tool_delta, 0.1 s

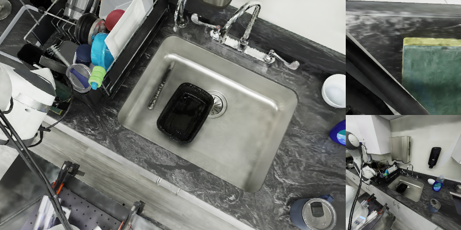R -394 923 344, 10 98 18, -90 1 44, 87. Camera 943, 0 95 30, 100 0 0

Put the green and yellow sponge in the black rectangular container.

R498505510500500500501
